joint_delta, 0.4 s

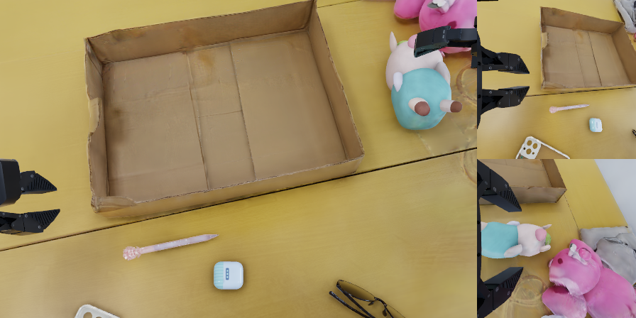R joints -41 -53 12 -75 -112 71 -49, 571 -414 119, 48 13 -87, -22 -94 -26, 108. L joints -16 61 -10 -123 -12 30 -80, 445 263 135, 31 -35 -88, -94 3 -34, 27. Camera 158 40 761, 42 -10 -90, -22 -97 0

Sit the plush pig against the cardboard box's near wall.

R482532533541603483587500 L500500500500500500500501
